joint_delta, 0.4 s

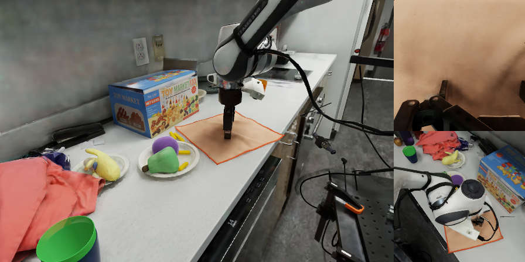R joints 0 21 -22 -120 13 140 -41, 545 -208 1, 2 1 -100, -20 98 0, 88. Camera 369 461 378, 36 -81 -47, -92 -38 -4

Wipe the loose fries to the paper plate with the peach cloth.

R452512493503499498453499
